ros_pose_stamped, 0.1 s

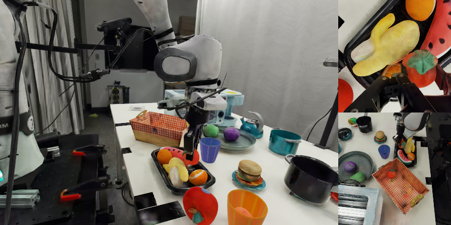R 476 -56 77, -3 4 -100, 71 70 1, 42. Camera 216 -486 349, 36 89 -27, 93 -36 5
pose: {position: {x: 0.4765, y: -0.0560, z: 0.0772}, orientation: {x: -0.385, y: -0.922, z: -0.016, w: 0.021}}
gripper: {position: 0.0422}

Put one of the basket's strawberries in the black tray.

pose: {position: {x: 0.4789, y: -0.0575, z: 0.0690}, orientation: {x: -0.386, y: -0.922, z: -0.017, w: 0.020}}
gripper: {position: 0.0016}
